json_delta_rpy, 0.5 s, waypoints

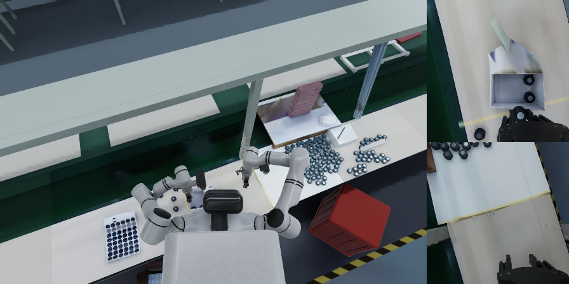R 296 -144 137, 0 1 -100, -100 -9 0, 42. L 230 164 92, 0 1 -100, -99 -14 0, 29. Camera -190 3 1409, 51 2 -86, -1 -100 -2

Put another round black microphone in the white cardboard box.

{"right": {"position": {"x": 0.4, "y": -0.3, "z": 0.1}, "rotation": {"roll": -0.1, "pitch": 0.0, "yaw": -0.2}, "grip": 0.67}, "left": {"position": {"x": 4.6, "y": -24.6, "z": 3.2}, "rotation": {"roll": 0.0, "pitch": -0.1, "yaw": -0.7}, "grip": 0.38}}
